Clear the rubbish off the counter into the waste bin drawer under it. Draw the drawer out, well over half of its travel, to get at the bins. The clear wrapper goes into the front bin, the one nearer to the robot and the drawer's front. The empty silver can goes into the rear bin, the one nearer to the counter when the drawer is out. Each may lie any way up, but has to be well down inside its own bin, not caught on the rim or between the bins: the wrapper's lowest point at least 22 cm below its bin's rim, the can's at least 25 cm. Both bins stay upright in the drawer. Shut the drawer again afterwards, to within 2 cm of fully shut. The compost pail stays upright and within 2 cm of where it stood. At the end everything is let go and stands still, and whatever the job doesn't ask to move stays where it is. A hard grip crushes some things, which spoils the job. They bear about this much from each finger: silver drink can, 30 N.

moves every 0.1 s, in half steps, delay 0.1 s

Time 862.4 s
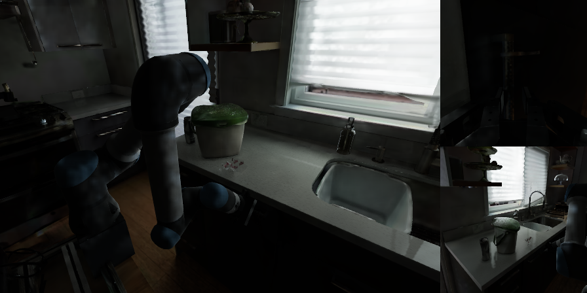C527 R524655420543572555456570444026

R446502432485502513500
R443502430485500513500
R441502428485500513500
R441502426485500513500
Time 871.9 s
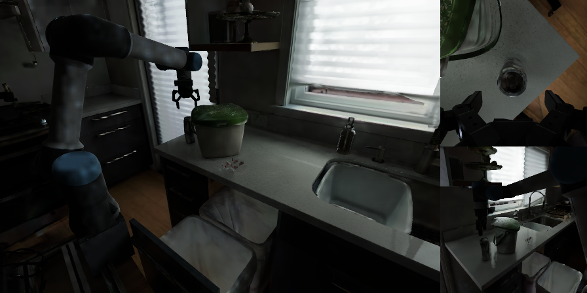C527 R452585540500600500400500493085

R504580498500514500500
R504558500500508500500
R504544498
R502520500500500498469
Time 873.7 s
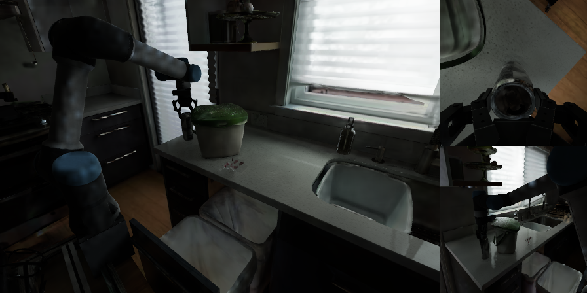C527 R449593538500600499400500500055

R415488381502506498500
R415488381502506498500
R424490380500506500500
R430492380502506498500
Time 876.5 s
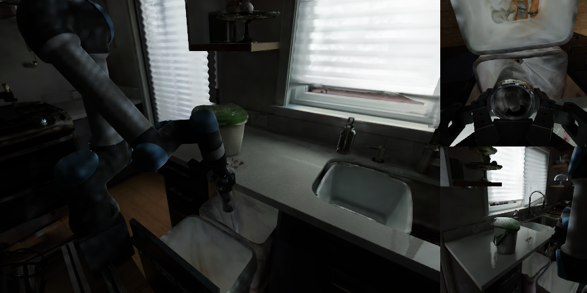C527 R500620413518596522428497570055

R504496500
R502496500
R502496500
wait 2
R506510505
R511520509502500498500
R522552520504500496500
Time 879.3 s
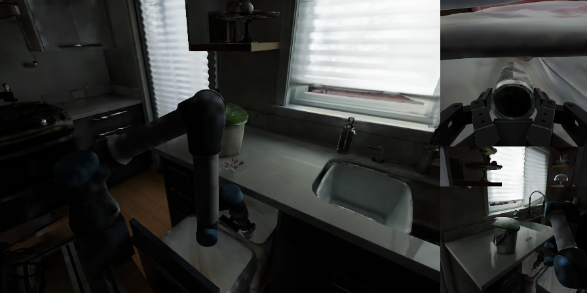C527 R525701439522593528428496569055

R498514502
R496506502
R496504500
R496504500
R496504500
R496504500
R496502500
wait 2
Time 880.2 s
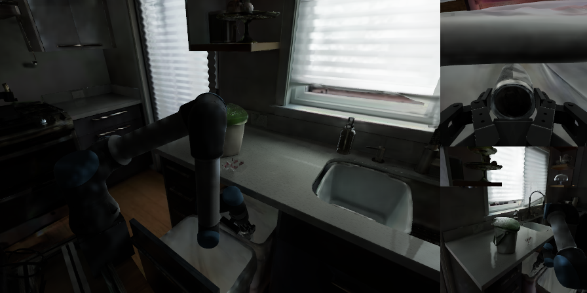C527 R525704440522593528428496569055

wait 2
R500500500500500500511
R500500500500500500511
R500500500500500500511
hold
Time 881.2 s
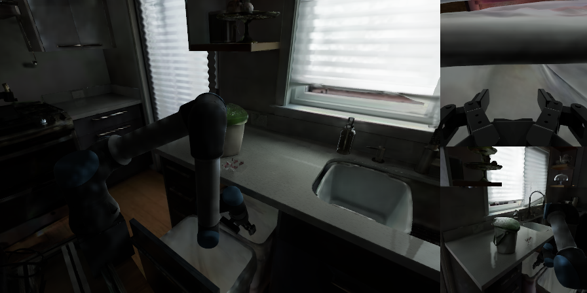C527 R525704440522593528428496569066

hold
hold
R496488496
R493474491
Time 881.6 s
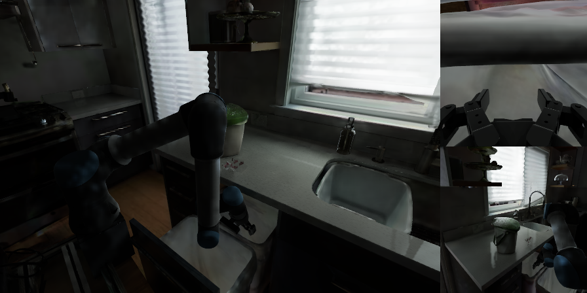C527 R524704439522593528428496569066

R486436480
R482408474
R478374464
R474362459
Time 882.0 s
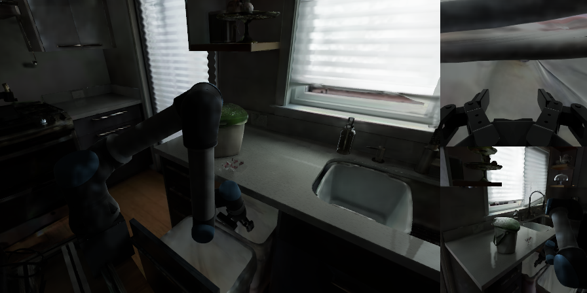C527 R521692436522594528428496569066

R472350457
R472350457
R472350457500500500519
R472352457498498500519
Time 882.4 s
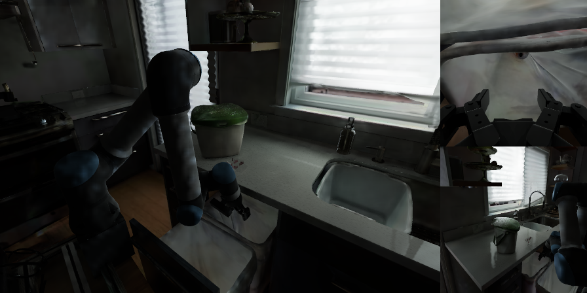C527 R515667428521594528428496569067

R471350465494486497517
R471350473490474497505
R470348483482454496500
R471346491476440498500
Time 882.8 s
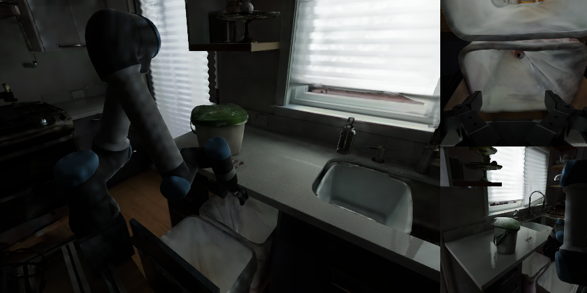C527 R509640423518595526421499561085

R475360508472424495500
R480372518472418495500
R489404533477418494500
R496424542481422494500
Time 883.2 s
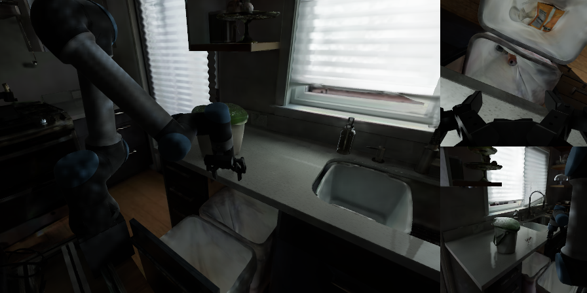C527 R504617424510598517402507518085

R503452555486420497500
R506460563486418497500
R509470569488414499500
R511474573488414499500
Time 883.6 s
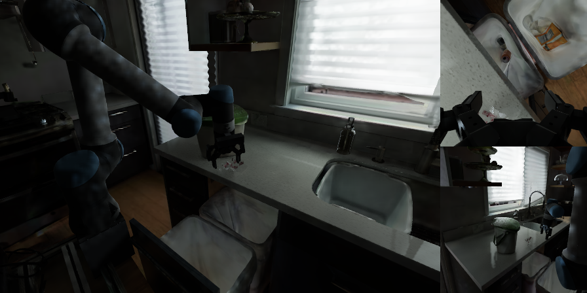C527 R504608434504599511406508466085

R511478573490414499500
R511480573490414499500
R511482573488414499500
R513484574488416499500
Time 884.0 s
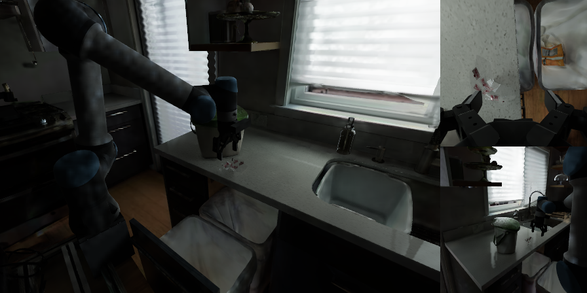C527 R506605447500600505438504422085

R525504573492428499500
R539524572496440500500
R539530556498460500500
R528524539500474498500
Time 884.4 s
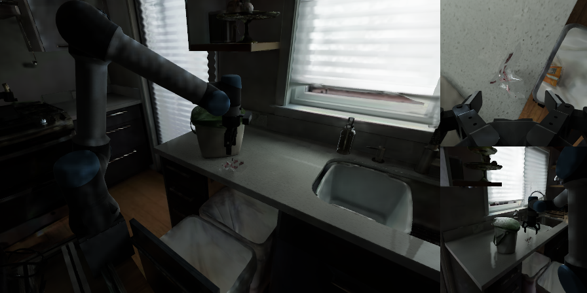C527 R510607460499600500477500403085

R514510518500490500500
R507502509
R504496502
R504496500
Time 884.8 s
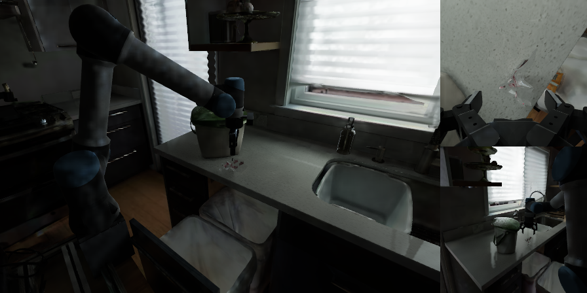C527 R513609463499600500485500401085

R504496500
R502496502
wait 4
R498508498
R494518495500502498500
R485544492500504498500
R479566490500506500500
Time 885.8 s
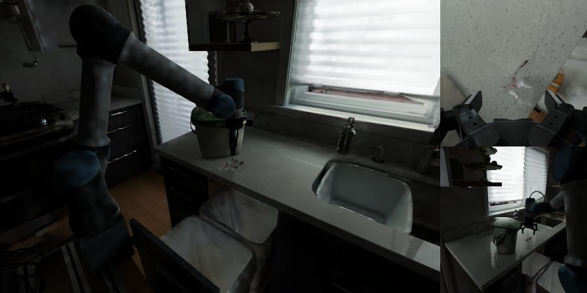C527 R513611463500600500484500401085

R483580492
R488582495
R494570497
R494558495
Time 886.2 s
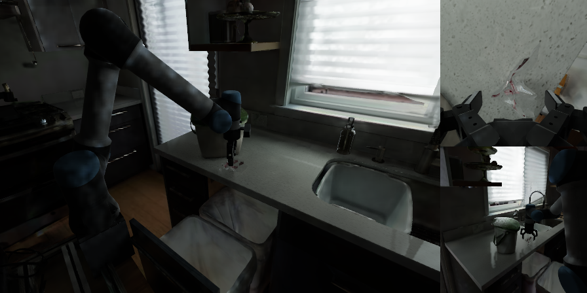C527 R511623462501600500482500402085

R494542497
R494536497
R494522497500502502460
R494514497500502502460
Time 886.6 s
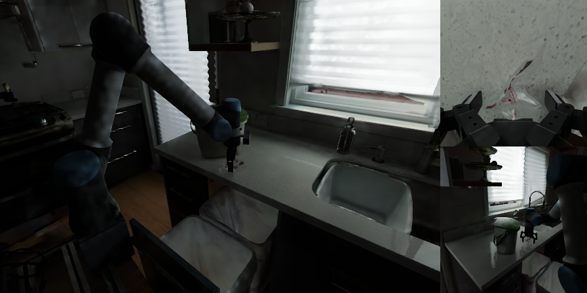C527 R511630462501600500482500402084

R494508497500502502460
R494506497500500502473
R494506497500500502486
R494506497500500502490
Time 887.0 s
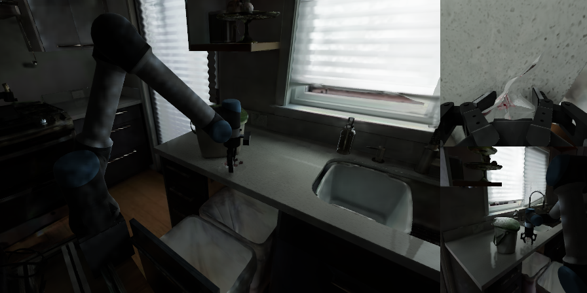C527 R510630462500600500481500402050

R498504498500500500490
R498504498500500500490
R498504500
R496504500
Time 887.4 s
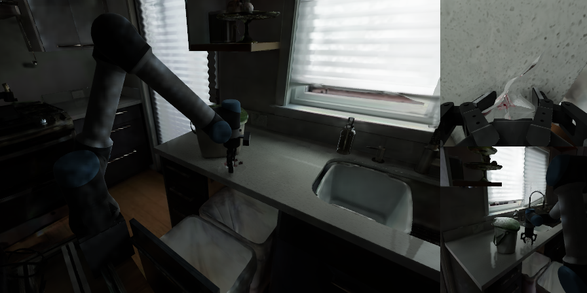C527 R510630462501600500482500402050

R496504498
R496504498
R496504500
R496504500
R496504498
R496504498
R496504500
R496504500
R496504498
R496504498
R496504500
R496490500
R498476500
R496448496500502500490
R497426492
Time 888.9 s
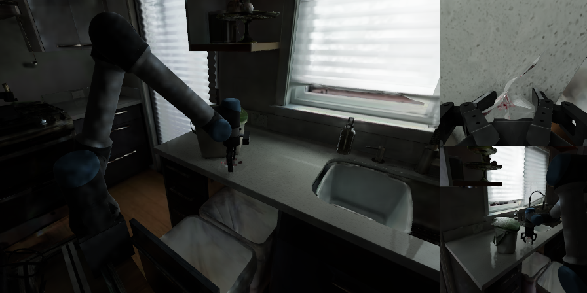C527 R510628462500600500481500402050

R474436457500518498490
R455460425500532498490
R432486393500546498490
R427494384500548500490
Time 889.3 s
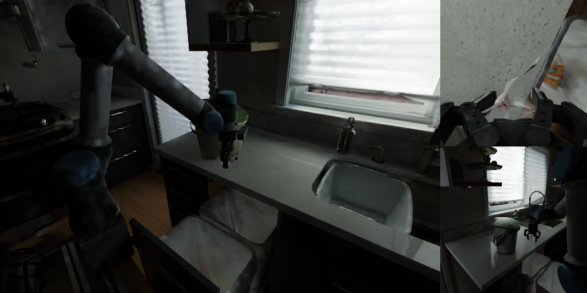C527 R504620453500600500468500405050

R422506378498552500490
R424514380498552500490
R429534386492554499490
R434548393488556501490
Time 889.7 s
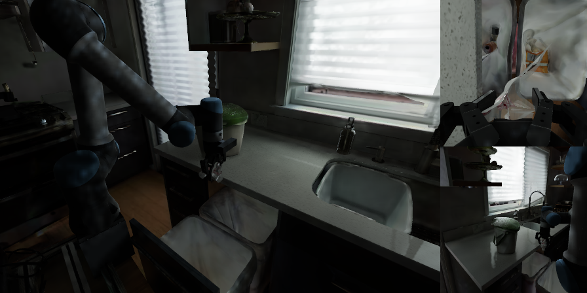C527 R489622431499600499440499420050

R441574404482560502490
R445590408478564504490
R451596423478558504490
R459588432480552504490
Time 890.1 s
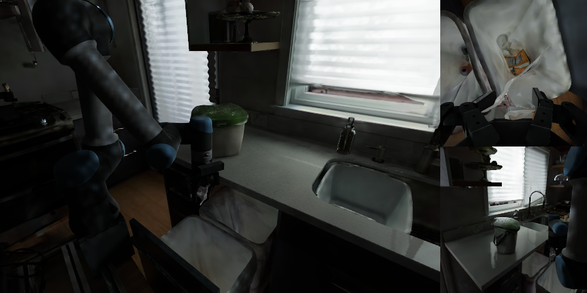C527 R478636413495599488414490449051

R470562455486536503490
R481542468490524503490
R491516485496510502490
R497508494
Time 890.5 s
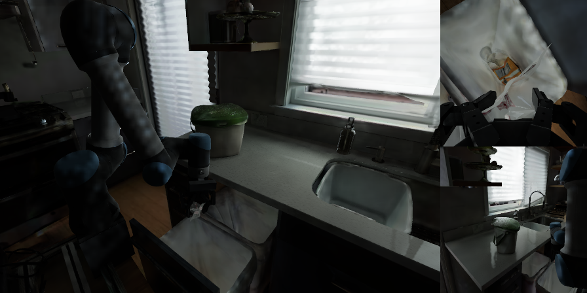C527 R473647405490598481406484470051

hold
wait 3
R500512498498500500490
R500524498496500502490
R498558498494500503490
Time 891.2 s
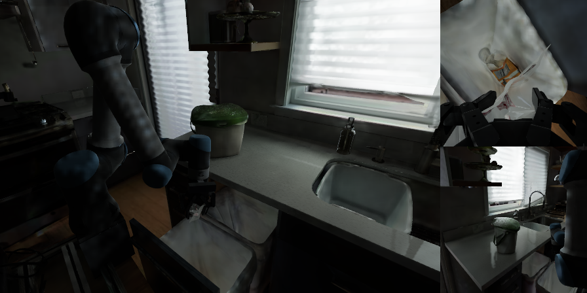C527 R473649405489598481406484471050

R498584498491500505490
R496618496487500507490
R498634496485500509490
R497640494485498507490
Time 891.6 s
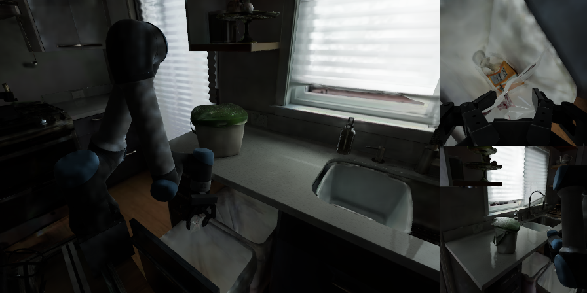C527 R472665404486596475406479473050

R497638492487498507490
R493626489489500505490
R493620489491500505490
R491612489494500503490
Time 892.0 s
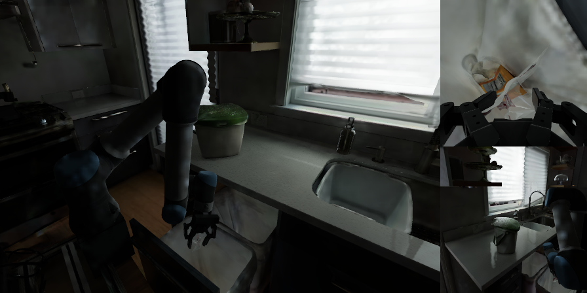C527 R471689402482593467407473474050

R491614487494500503490
R491606487494500503490
R491598487494500503490
R495578491
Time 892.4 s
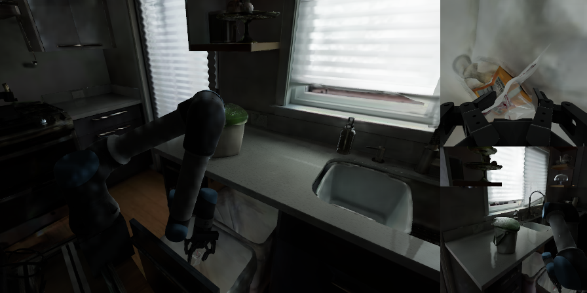C527 R469709400480591464408470476050

R496564496
R500546498
R502538500
R502522500
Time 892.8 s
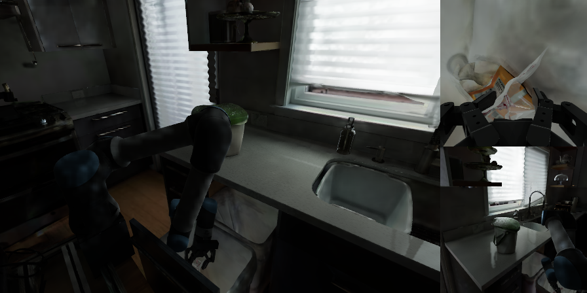C527 R469720399479590463408469476050

R502510500
hold
hold
R500500500500500500534
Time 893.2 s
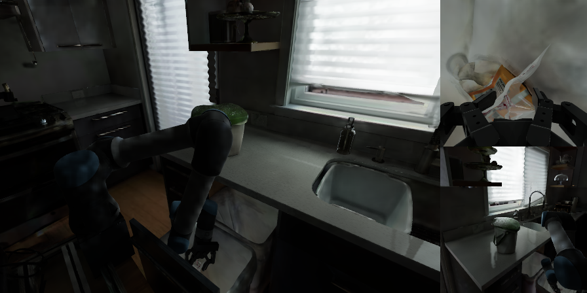C527 R469722399479590463408469476050

R502500500500500500534
R500500500500500500534
R500502498500500500523
R500500498500500500511
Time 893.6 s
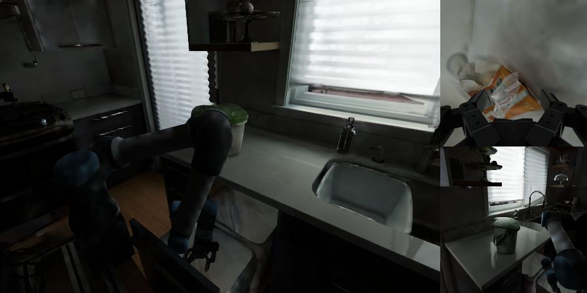C527 R469722399479590463408469476079

hold
hold
hold
R502486502
R504472504
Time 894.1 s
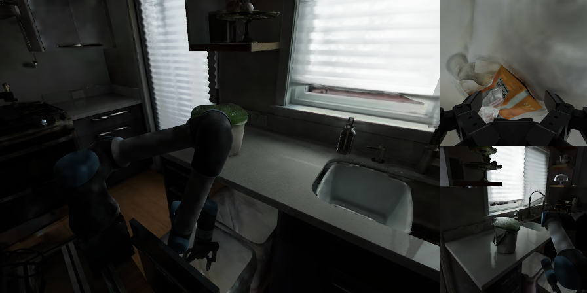C527 R469722399479590463408469476085

R507432509502500498500
R509402511504500496500
R513366513507498495460
R515354516509498495460
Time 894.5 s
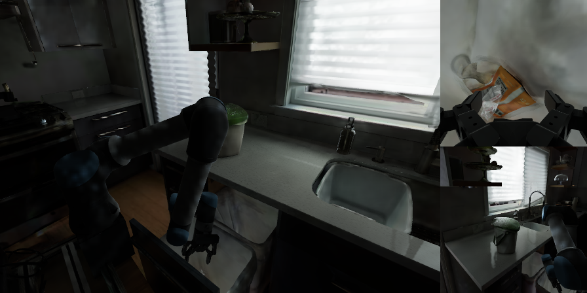C527 R470709401480591464408470475084

R520346504513494495460
R525350494515490493460
R529354473519480492460
R534358461523474492460
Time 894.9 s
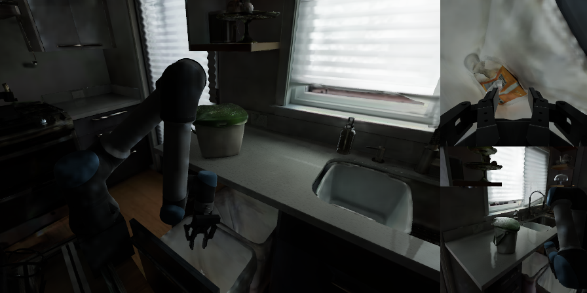C527 R473682401484594471408475469034

R535358449527470493473
R538358445529468491488
R534362441529468489500
R534366439529468489500
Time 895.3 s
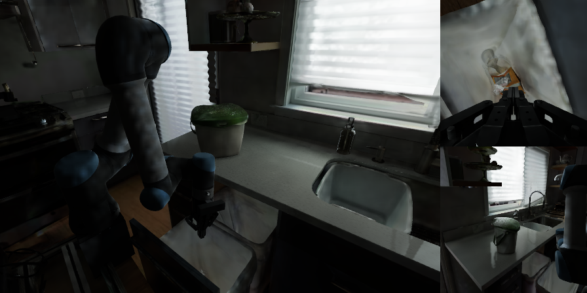C527 R480657392494599485415487449001

R515386429527470487500
R498406417528472485499
R468440394526478482499
R452460381524482480499
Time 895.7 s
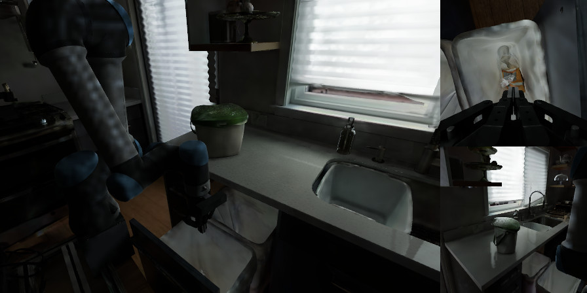C527 R481637378503600503426504433001

R435480371524486478499
R431484368524486476499
R431492370524486476499
R432496375522486476499
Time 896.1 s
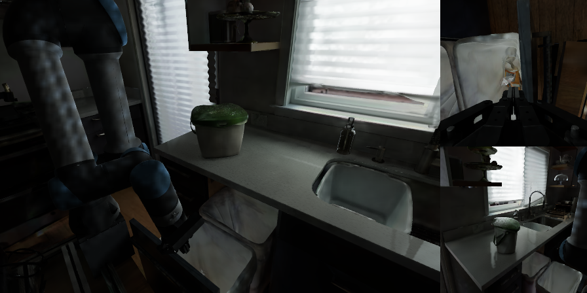C527 R470633355515597519435525428001

R449526404520490480499
R465552432518494482499
R483584468518496486499
R490596479516498485499
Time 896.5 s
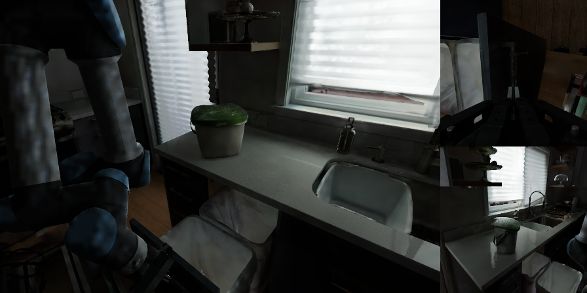C527 R461639339526591533443542429001

R497582492513500491499
R497556494509500493499
R498524496
R500510496
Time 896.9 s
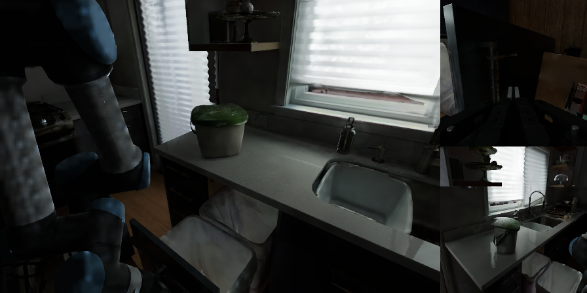C527 R460652337530587540446550432001

R502500496
hold
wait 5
R502506502
R505510507
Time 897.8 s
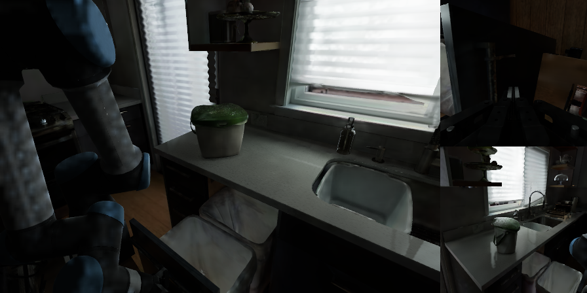C527 R460653337531586540447550432001

R513524515
R516532524
R518530526
R516520524
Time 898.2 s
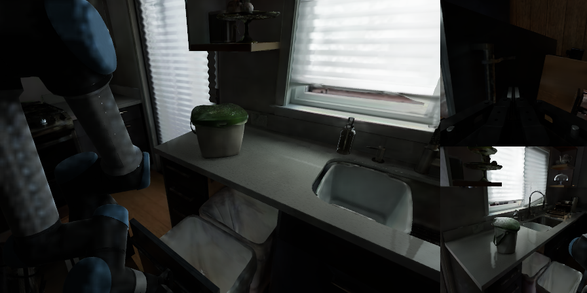C527 R462657339531586540447550432001

R514508521
R512502523
R517498530
R524498539
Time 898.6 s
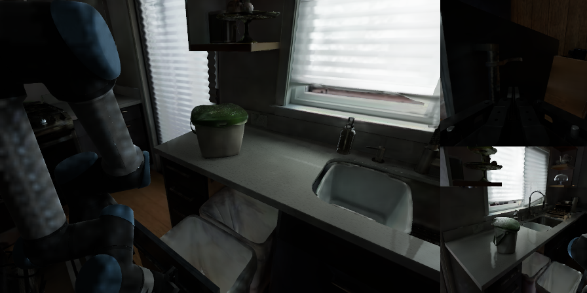C527 R465659342531587539447550432001

R537498554
R544498563
R549498569
R549498569
